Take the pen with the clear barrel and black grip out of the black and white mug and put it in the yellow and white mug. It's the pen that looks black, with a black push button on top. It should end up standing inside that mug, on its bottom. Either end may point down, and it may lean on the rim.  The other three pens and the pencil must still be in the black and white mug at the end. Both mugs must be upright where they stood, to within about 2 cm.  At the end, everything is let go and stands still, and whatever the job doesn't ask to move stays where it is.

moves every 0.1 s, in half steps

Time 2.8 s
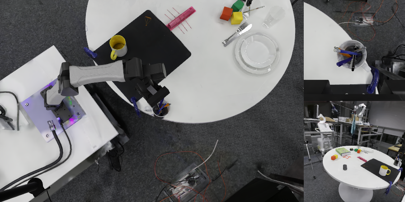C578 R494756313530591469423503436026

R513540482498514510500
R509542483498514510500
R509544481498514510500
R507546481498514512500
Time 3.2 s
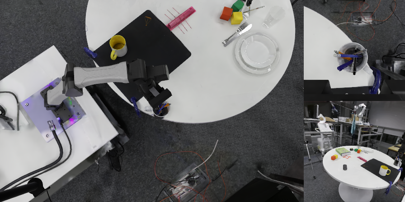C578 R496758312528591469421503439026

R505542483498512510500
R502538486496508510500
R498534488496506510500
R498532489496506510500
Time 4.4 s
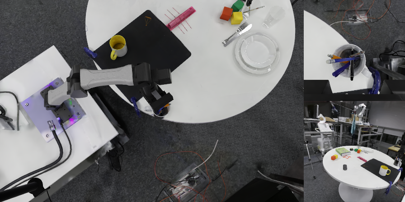C578 R497762310523592467418500443026

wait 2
R505514495
R514526488
R519540485
R519546485
R514540488
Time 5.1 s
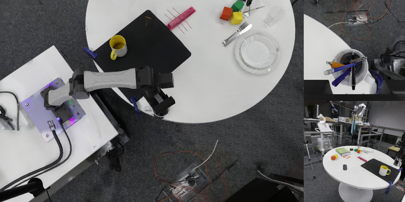C578 R500767307522591466416500445026

R509532495
R506528499500494502500
R504526501500494502500
R500522500499494504500
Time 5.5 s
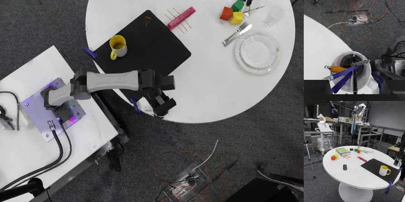C578 R501771307522591466416500445026

R500522500499494504500
R502522500500494502500
R502526500500494502500
R498520500499494504500
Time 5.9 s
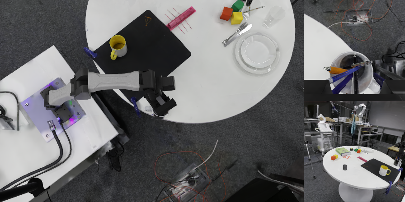C578 R502774307523591466417500445026

R498512500499494504500
R498508500
R498506500
R498506500
R498506500
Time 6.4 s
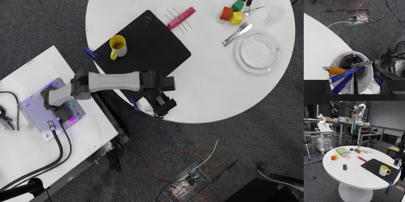C578 R502774306522591466417499444026

R500506502
hold
hold
hold
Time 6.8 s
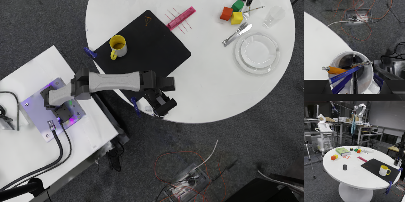C578 R501775306522591466418499443026

hold
hold
R500500502502500498475
R500500502502500498475
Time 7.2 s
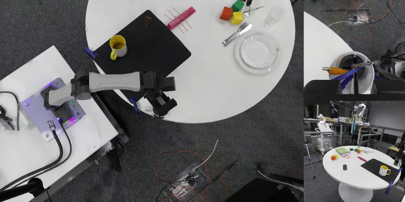C578 R502775306522591466418499443012

R498498502502500500489
R496498499500500500490
R498498500500500500490
R496498499500500500490
R495484503500500498490
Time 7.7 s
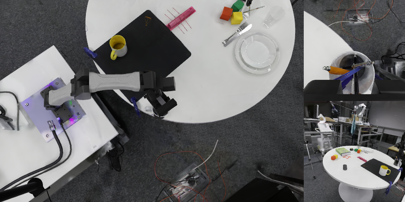C578 R502775306523591467418499443011

R493468505501500496490
R490448513501500492490
R485426520500500488490
R481400531501502482490
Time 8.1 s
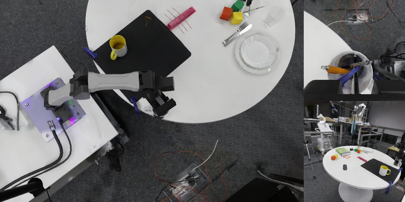C578 R500774307522592467418499443011

R480378539501502478490
R480358551500502472490
R481350556501502468490
R479342555501502466490
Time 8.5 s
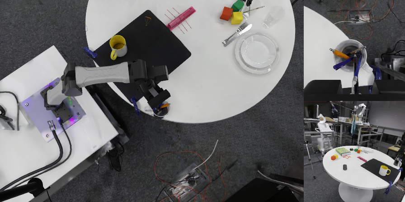C578 R494760314526591468419502441011

R479332553502502462490
R494360536502504464490
R487378541501496468490
R473398544502488476490
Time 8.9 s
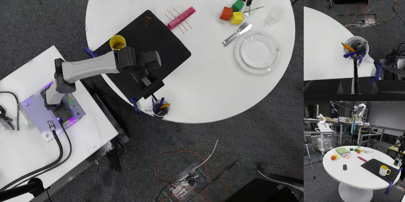C578 R491746320535589469421510439011

R464408551501482480490
R452422561500472486490
R439442565499462494490
R452458549499468496490
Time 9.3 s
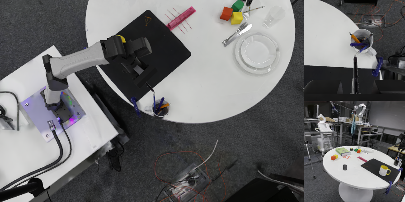C578 R483740329540588474430511429011

R453470553500464498490
R450472559502460498490
R438472569502452502490
R433470576502448502490
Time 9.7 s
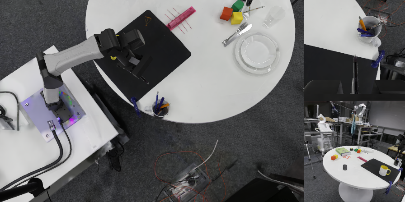C578 R475742338539590481446506416011

R433470576502448500490
R434472573504448503490
R436474573504448503490
R434474573504448503490
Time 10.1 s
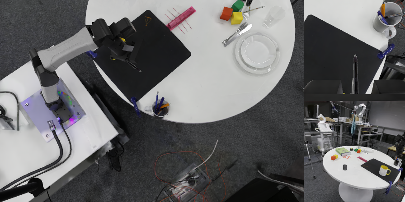C578 R465743349537593491469503405011

R432476572504448503490
R430476570503448505490
R430476568503448505490
R429478568503448505490
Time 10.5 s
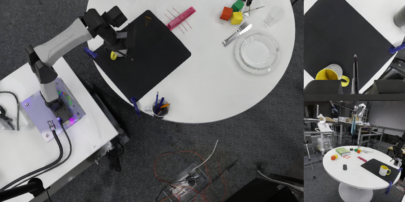C578 R455744360533595499495501400011

R431480566503450505490
R436482559503454507490
R450482547503462505490
R461482540504470503490
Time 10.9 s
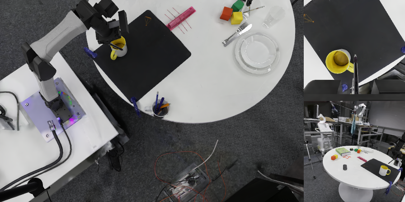C578 R446745368527596505517501401011

R470482538504474501490
R474484536504476501490
R480484535504480501490
R487484532504484499490
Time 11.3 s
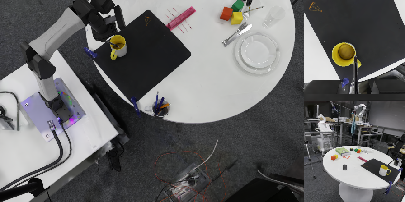C578 R442745372523597507527501404011

R491482529505488497490
R492480527505488497490
R491480529507488497490
R491480529507486497490
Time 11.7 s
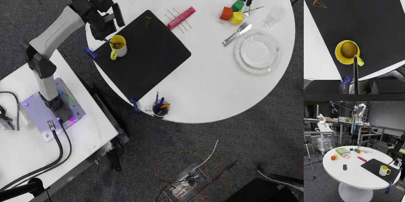C578 R440746373522597508531501405011

R491482529505488497490
R494480525505490497490
R497480520505494497490
R501480516507496495490
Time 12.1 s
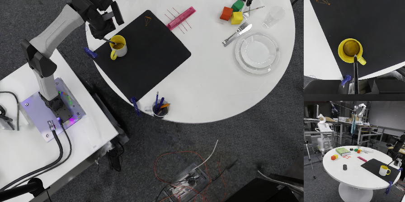C578 R439746375520598509534501406011

R501478516507496495490
R501480516505496495490
R503478517507496495490
R502484512505498497490
